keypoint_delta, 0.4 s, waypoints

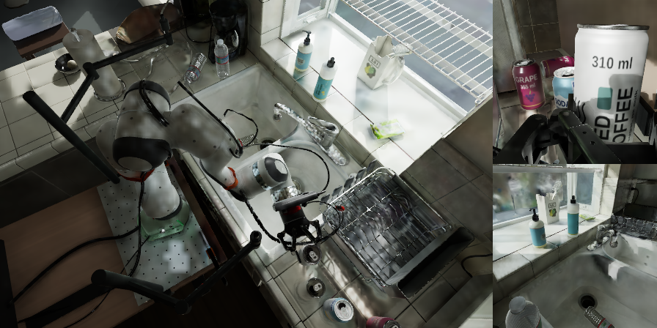R 191 867 138, 32 9 -94, -94 10 -31, 57. Camera 1013, 0 88 47, 100 0 0

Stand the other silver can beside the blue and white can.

R497551480523481518520466499
